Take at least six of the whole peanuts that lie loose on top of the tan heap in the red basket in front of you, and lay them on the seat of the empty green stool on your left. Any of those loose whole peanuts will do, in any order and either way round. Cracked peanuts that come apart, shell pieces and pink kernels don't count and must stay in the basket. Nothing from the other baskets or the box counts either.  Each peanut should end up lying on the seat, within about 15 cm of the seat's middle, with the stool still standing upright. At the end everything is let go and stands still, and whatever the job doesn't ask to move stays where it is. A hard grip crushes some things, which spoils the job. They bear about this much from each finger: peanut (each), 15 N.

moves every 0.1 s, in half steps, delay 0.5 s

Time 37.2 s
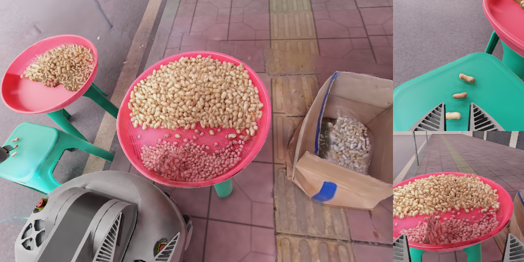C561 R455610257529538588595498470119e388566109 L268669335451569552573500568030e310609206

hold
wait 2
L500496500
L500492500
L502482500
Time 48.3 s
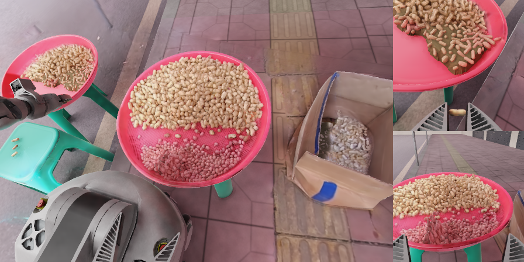C561 R455610257529538588595498470119e388566109 L329659384484573566590484540022e316597248

L375532430497480512500e490512463
L459512474498494504500e496504484
L492500497
L496496502
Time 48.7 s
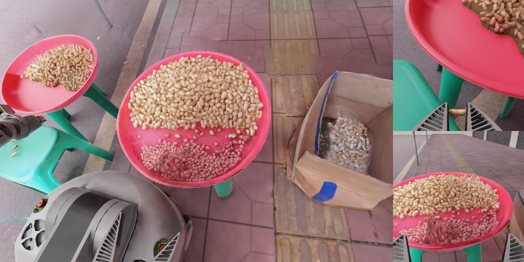C561 R455610257529538588595498470119e388566109 L290673370462572558580494560022e312603237

hold
hold
hold
hold
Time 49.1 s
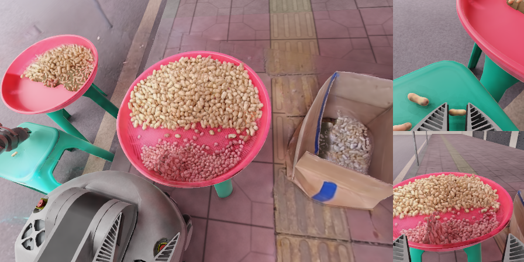C561 R455610257529538588595498470119e388566109 L271678360452570552573500568022e311605231

hold
hold
hold
hold
L502496500500500500510
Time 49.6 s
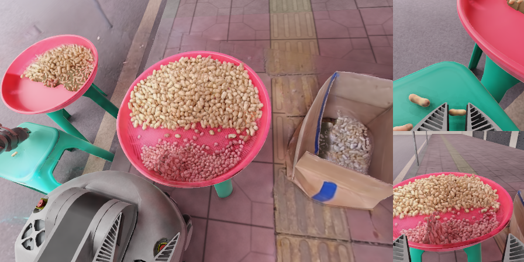C561 R455610257529538588595498470119e388566109 L271678360451570552573500568022e310605231

L502492500502500500510
L502480500502500500506
L502476498
L522466498
L540458496
L532474497
L514492499
